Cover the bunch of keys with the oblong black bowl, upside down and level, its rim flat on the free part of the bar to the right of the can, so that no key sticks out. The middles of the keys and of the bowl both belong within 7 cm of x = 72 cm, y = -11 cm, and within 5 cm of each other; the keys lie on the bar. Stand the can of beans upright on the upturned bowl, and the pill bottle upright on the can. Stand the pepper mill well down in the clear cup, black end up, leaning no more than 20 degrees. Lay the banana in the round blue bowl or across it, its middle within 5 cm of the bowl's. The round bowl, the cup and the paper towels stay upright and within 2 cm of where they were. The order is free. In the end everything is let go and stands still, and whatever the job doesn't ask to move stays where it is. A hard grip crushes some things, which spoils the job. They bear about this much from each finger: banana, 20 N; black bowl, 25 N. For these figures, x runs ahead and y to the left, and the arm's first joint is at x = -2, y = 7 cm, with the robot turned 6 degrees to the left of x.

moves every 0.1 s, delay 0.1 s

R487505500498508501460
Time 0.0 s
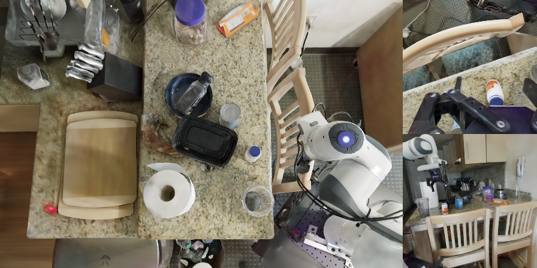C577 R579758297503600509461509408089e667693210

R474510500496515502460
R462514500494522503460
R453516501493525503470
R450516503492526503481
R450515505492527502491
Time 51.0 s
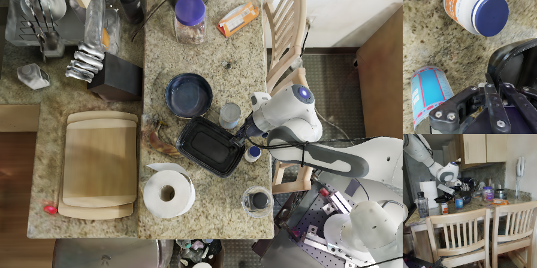C577 R526785311452586481452457424008e646691252

hold
hold
R502485499507500499500
R505471499516500497500
R508459504522501495500
R510455509524501494500
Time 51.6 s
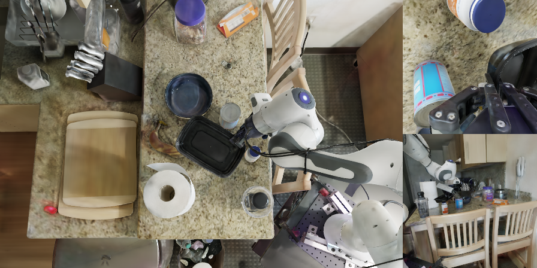C577 R526781311454588489452465420008e648690250

R512457520525501493500
R514461529525501493500
R513464540525502491500
R512465547525502490500
R510465552525503488500
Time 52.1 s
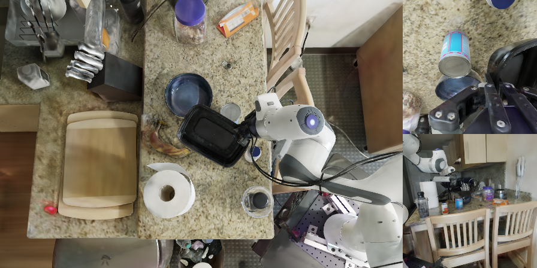C577 R529763319461590520450497413008e654689243

R509466554525503486500
R508468556525504484500
R508469557524505483500
R508471558524506481500
R508472559524506481500
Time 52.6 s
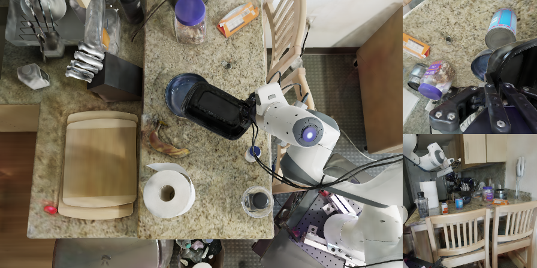C577 R531748336470582549451531418008e650688239

R509478559523506481500
R509482558522505481500
R508490546516505485500
R509494547517504485500
R509496550519503485500
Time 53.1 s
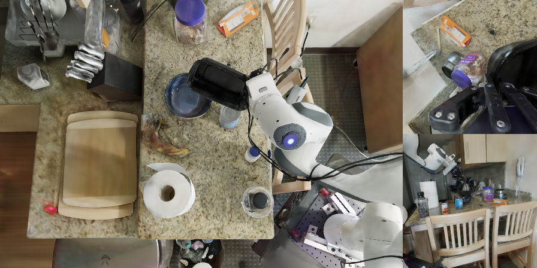C577 R534738353484569570457559432008e641688239

R508499543516503488500
R507503546516502488500
R507505550518501488500
R506505545515500489500
R507509548516500489500
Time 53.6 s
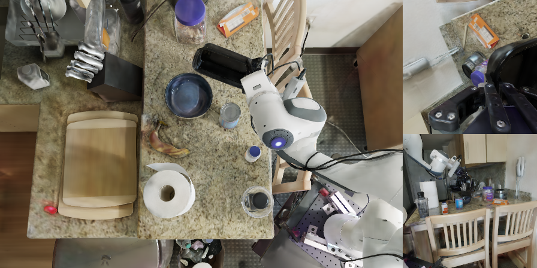C577 R537737364491556582466576445008e636688240

R508510552518500488500
R507509547516501489500
R507512550517501488500
R507512552518501487500
R505509546516501489500
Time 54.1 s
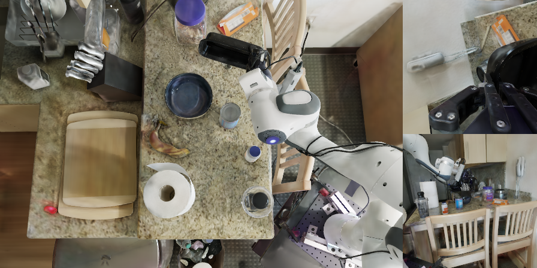C577 R540740379495538592478590461008e627690243

R505515547515501489500
R504519547516499489500
R504527546516497490500
R503535545515495491500
R502527535511497493500
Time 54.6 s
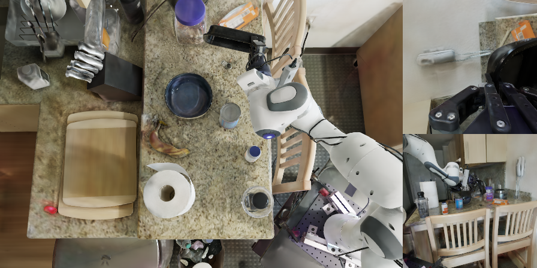C577 R542748391495522597491597478008e617693247

R500530530509496495500e471517519
R497529525507495496500e476516518
R497527522507494497500
R499526519505495498500
R498523516504495498500
